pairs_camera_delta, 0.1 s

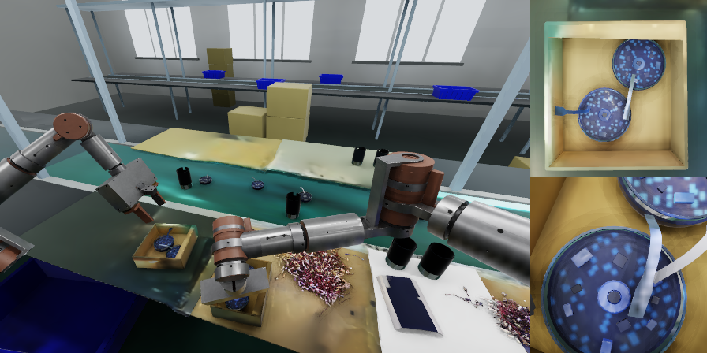R -76 312 585, -8 55 83, 97 -13 18, 71. L -338 100 656, 42 79 45, -6 52 -85, 71. Base. Camera 618, 0 -85 -52

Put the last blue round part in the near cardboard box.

R: position x=-1 y=-35 z=-24 rotation rx=-0.3 ry=-0.5 rz=+0.0 grip=+1 | L: position x=+0 y=+0 z=+0 rotation rx=+0.0 ry=-0.1 rz=+0.0 grip=+1 | base forward=+0 left=+0 turn_left=+0.0
